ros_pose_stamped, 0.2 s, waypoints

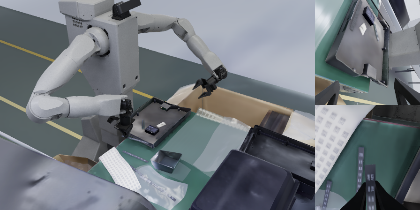R 274 -235 108, 1 -2 -100, -16 99 -2, 11. L 412 332 137, -40 -83 -40, -56 -13 82, 71. Camera 1219 -1352 1309, -45 69 -56, 83 55 0
right_pose: {position: {x: 0.2741, y: -0.2350, z: 0.1082}, orientation: {x: -0.081, y: 0.997, z: -0.009, w: 0.006}}
right_gripper: {position: 0.0113}
left_pose: {position: {x: 0.4119, y: 0.3323, z: 0.1373}, orientation: {x: 0.752, y: -0.367, z: 0.004, w: 0.547}}
left_gripper: {position: 0.0706}

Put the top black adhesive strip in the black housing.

right_pose: {position: {x: 0.2589, y: -0.1958, z: 0.1070}, orientation: {x: -0.064, y: 0.998, z: 0.001, w: 0.001}}
right_gripper: {position: 0.0078}
left_pose: {position: {x: 0.4120, y: 0.3325, z: 0.1372}, orientation: {x: 0.753, y: -0.367, z: 0.004, w: 0.547}}
left_gripper: {position: 0.0718}
